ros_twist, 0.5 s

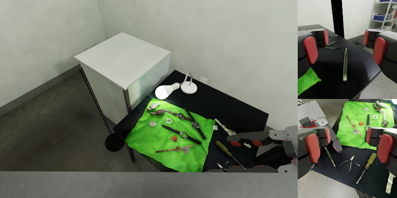R 322 -323 193, 21 69 -69, 95 -32 -3, 106. L 222 -317 70, 23 -96 -16, -97 -23 -5, 106. Base. Camera 136 0 760, 64 1 -77, 1 -100 -1

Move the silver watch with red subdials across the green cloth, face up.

right_twist: {linear: {x: 0.000, y: 0.000, z: 0.000}, angular: {x: 0.00, y: 0.00, z: 0.00}}
right_gripper: {position: 0.106}
left_twist: {linear: {x: 0.001, y: 0.000, z: 0.007}, angular: {x: 0.01, y: 0.02, z: 0.00}}
left_gripper: {position: 0.106}
cmd_vel: {linear: {x: 0.000, y: 0.000}, angular: {z: 0.000}}
